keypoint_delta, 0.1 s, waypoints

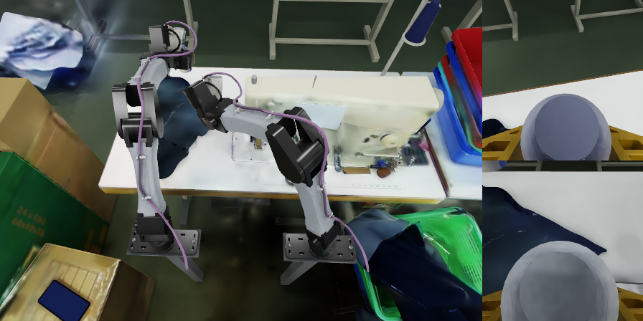R -92 701 630, -4 58 81, 100 3 3, 50. L -215 685 845, 20 56 80, 97 -3 -23, 42. Camera 838, 0 86 50, 100 0 0

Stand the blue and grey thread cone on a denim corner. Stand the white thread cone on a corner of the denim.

R498506543536504506526498489 L467494507456484529463482504
